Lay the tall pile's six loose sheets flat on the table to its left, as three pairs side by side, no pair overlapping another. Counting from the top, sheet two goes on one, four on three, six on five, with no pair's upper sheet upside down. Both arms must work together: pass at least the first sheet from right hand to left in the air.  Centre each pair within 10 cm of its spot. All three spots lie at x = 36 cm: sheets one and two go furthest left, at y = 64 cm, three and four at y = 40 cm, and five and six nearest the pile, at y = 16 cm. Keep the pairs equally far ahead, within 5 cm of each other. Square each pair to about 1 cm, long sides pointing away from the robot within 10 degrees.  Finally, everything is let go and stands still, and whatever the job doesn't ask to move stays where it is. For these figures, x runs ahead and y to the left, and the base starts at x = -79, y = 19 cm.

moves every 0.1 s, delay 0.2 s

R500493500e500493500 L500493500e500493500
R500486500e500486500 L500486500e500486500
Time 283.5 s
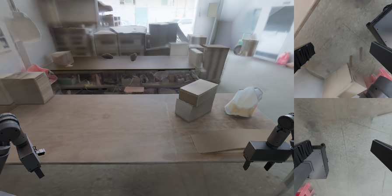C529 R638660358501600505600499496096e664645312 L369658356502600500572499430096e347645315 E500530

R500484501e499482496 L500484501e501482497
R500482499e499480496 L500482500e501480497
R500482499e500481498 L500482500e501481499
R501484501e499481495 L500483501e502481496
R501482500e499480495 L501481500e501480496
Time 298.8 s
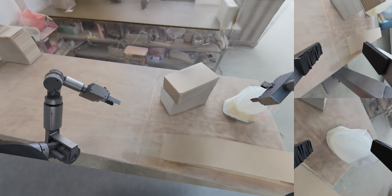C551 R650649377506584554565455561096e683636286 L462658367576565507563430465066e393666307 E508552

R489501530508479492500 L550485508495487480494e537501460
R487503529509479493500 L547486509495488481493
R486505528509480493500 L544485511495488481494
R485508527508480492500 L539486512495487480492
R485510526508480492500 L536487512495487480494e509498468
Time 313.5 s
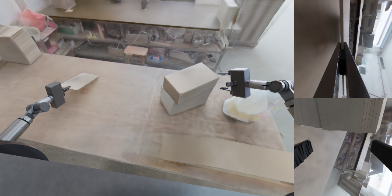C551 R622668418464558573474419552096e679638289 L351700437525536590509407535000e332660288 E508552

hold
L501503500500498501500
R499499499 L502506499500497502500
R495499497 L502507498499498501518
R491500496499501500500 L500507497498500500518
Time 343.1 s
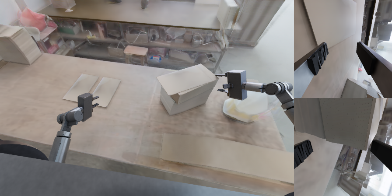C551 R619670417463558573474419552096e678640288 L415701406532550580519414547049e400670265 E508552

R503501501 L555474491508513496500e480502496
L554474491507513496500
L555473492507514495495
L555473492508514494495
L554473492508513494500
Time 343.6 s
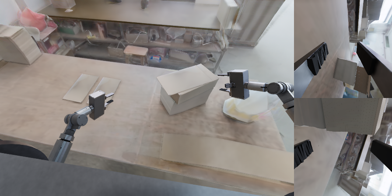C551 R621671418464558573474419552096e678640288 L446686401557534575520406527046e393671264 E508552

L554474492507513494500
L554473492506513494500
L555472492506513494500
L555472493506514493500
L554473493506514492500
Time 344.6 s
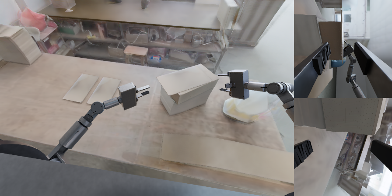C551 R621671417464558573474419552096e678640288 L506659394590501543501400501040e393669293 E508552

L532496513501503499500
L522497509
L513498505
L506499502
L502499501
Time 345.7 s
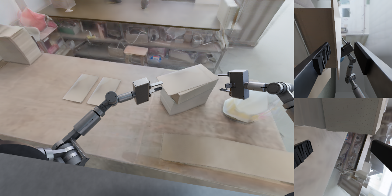C551 R621671417464558573474419552096e678640288 L522659400592500538500400500040e403664307 E508552

L515504508500502501491
L512501506500501500486
L508499504500500499487
L504499501500500500476
L500499500500500500479
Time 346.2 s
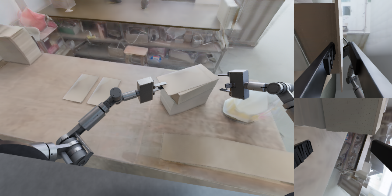C551 R621671417464558573474419552096e678640288 L528660403593500537500400500021e407661311 E508552

hold
hold
hold
L498497500
L497494499
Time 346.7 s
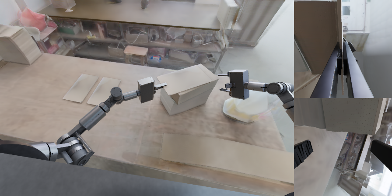C551 R621671417464558573474419552096e678640288 L528660403593500537500400500002e407661311 E508552

L492490498
L487487497500499499498
L479488499502495495500
L471489501504492491500
L463494503506489488500
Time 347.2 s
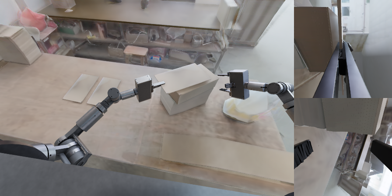C551 R621671417464558573474419552096e678640288 L520654402591494541494400497000e405664304 E508552

L457498506508487486500
L453500508507485488500
L451500510506484489500
L450505509503484494500
L449510509499483498500
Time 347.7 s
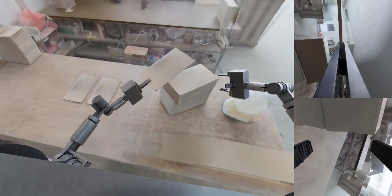C551 R621671417464558573474419552096e678640288 L498652406575469559476405479000e406668288 E508552

L453521507496485502500
L456530507492486506500
L460536506489487508500e472506480
L463541505486488509499
L469537505485490509498
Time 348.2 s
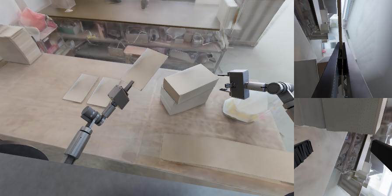C551 R621671417464558573474419552096e678640288 L472665411555481581489402485002e401669277 E508552

L485522500491495506500
L483529498490495508500
L477539503484490509500
L482540502483490509500
L490533501485491506500
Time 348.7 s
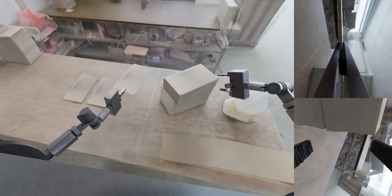C551 R621671417464558573474419552096e678640288 L458685413540513591504401512000e374671286 E508552

L496528501487492505500
L499519500491495503500
L502509500495498501500
L500504500497498501500
hold
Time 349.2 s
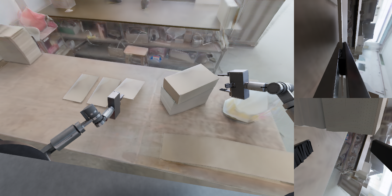C551 R621671417464558573474419552096e678640288 L455699414526535590510406534000e374670293 E508552

hold
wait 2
R500500501 L501506502
R499500501 L502511503
R494500498499500500500 L500510500499500501519
R491500496 L499508497497500501519
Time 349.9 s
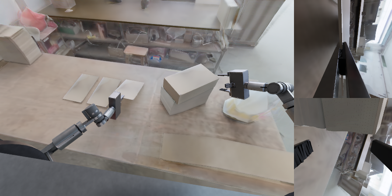C551 R621671417464559572474419552096e678640288 L455702414525536590510407535006e375670293 E508552

R486499494 L498514494494500502522
R483500492 L497520491492500502517
R482500491 L497522488491500502515
R482500491 L496524486490500503511
R482500491 L496522486491500503505
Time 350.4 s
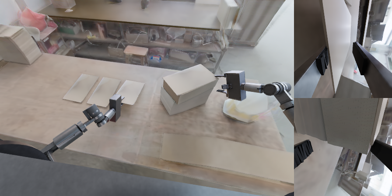C551 R614671414464559572474419553096e677641288 L454711410523548585513412546044e375670294 E508552

R482499491 L496519486492500503500
R486499494 L497509489495500501500
R490500496 L498500493
R498498498 L498491490
R504496501 L498484486501500500500e500502483
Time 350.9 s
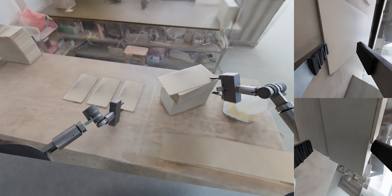C551 R606671410464559572474419553096e675642287 L452719404522558578515419556049e374670292 E508552

R512489501 L507475488506500499500e505503478
R519482499 L516467489509501497500
R521478497 L528464492514504495500
R522476495 L536464496518506494500
R517482496 L537467497517510493500
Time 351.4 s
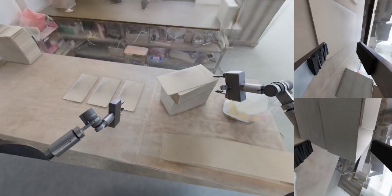C551 R612664409463559572474419553096e679640286 L459703399526544586513410542049e375671285 E508552

R511488498 L537469498517513493500
R505494499 L535471499516515493495
R501498501 L536472498514517493495
L537469499510519494500
L541466500507521495500
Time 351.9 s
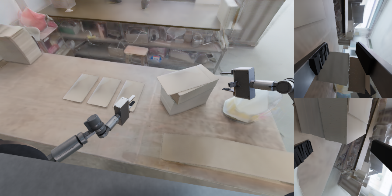C551 R618659408464559572474419553096e683637285 L480685397554509584505400508045e375670287 E508552

L543462501505522497500
L545461501503523499500e478472586
L544465504503521500495
L543469506501519500495
L537477508501514500500
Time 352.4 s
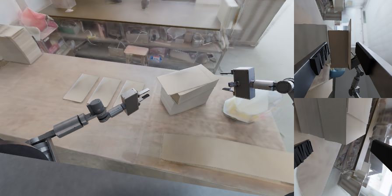C551 R618659408464559572474419553096e683637285 L509664396587500550500400501041e372660319 E508552

L531485511501510501500
L523493507500506500500
L513497507
L506499503
L501499501
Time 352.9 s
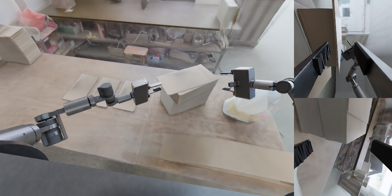C551 R618659408464559572474419553096e683637285 L521659399592500538500400500040e377650336 E508552

hold
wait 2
L504501503500502500500
L508503506
L511503510500502500491
L515504511500503500491
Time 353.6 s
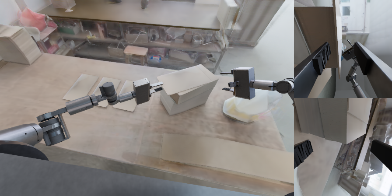C551 R618659408464559572474419553096e683637285 L523660401593500537500400500040e381650337 E508552

L512501508500501500485
L508499504500500500487
L504499502500500500477
L501499500500500500479
hold
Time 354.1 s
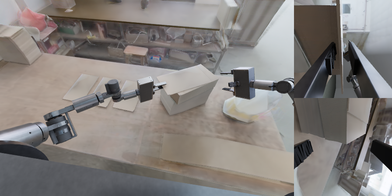C551 R618659408464559572474419553096e683637285 L528661404594500534500400500002e387649338 E508552

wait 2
L498496500
L496494499
L490490498500499500498
L484485498501497499498
L471487500502493496498
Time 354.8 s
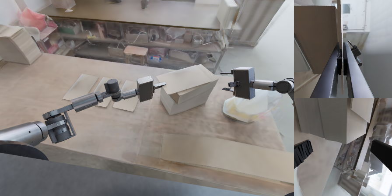C551 R618659408464559572474419553096e683637285 L525657404593499536500400500002e383652334 E508552

L460490502503489494498
L449496505504485493498
L441499508504481492498
L439502508502479494500
L438503508501480496500
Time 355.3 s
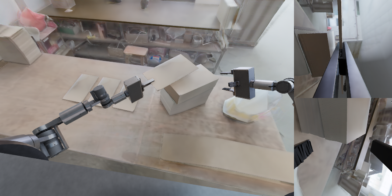C551 R617659408464559572474419553096e683637285 L502653407581486557490401491001e375661317 E508552

L442509507498481500500
L445515507494481504500
L452525506491484506500e472499490
L459536505488487508500e468496503
L467543503487489509500
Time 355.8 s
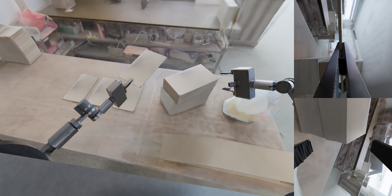C551 R617659408464559572474419553096e683637285 L470661412555494583496400496001e373671292 E508552

L472550503485489508500
L480551502485489507500
L487549501487490506500
L494540500489492504500
L498532500490493503500
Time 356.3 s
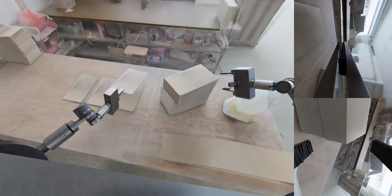C551 R618659408464559572474419553096e683637285 L456688414534525591509403523000e369670292 E508552

L500520500494495502500
L501511500497498501500
L501505500
hold
hold
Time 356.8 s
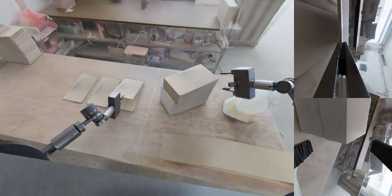C551 R618659408464559572474419553096e683637285 L455699414526536590511407534000e375670292 E508552

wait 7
L502505500500499500500
L505510500500498500500
L503509499499498500519
L500508497497499501519
L498514493494500502522
L497520490492500502517
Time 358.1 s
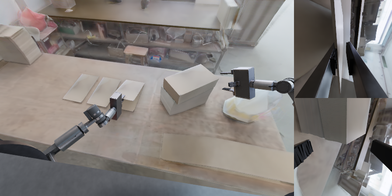C551 R618659408464559572474419553096e683637285 L456703413524538589510408537019e378671292 E508552

L496522488491500502515
L496524487490500503511
L496522487491500503505
L496519487492500502500
L497510490495500501500
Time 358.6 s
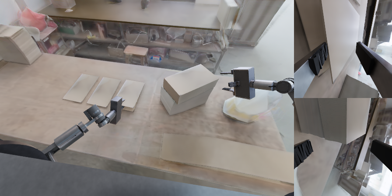C551 R618659408464559572474419553096e683637285 L454715406521554581515416552048e377670292 E508552

L498500493
L497490489
L496483485e498502482
L495472484e498502482
L495462482
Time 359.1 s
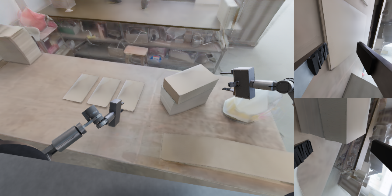C551 R618659408464559572474419553096e683637285 L453714400521558579516418556049e375671290 E508552

L497462485
L498465488
L498475492
L499485496e506501492
L500493498e507501492
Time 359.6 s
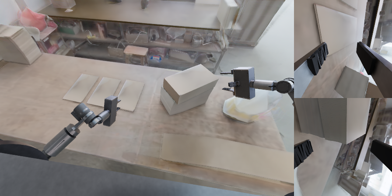C551 R618659408464559572474419553096e683637285 L450695393521558579515419556049e374671285 E508552

hold
hold
hold
hold
hold
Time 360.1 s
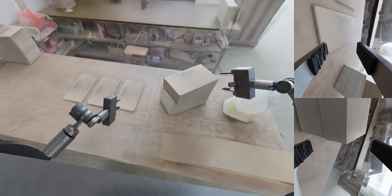C551 R618659408464559572474419553096e683637285 L451694392521558579515419556049e376672283 E508552

hold
hold
hold
hold
hold
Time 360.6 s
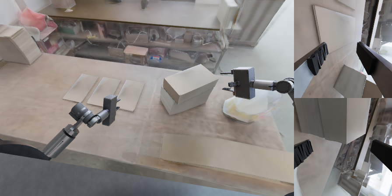C551 R618659408464559572474419553096e683637285 L450694392521558579515419556049e376672283 E508552

hold
hold
hold
hold
hold
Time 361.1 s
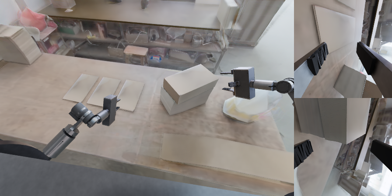C551 R618659408464559572474419553096e683637285 L450694392521558579515419556049e376672283 E508552

done
